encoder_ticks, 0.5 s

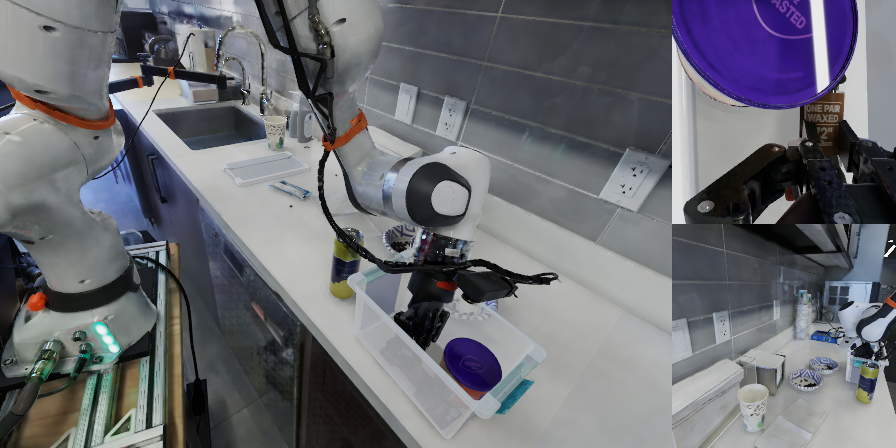R joints -23 25 2 -119 -36 128 -101, 465 -278 32, -31 -37 -88, -89 -21 40, 20. Camera 188 -511 514, 36 74 -56, 92 -38 9
1787,2329,2070,691,1639,3507,894,20

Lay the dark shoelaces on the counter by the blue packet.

1694,2324,2127,782,1858,3359,613,0
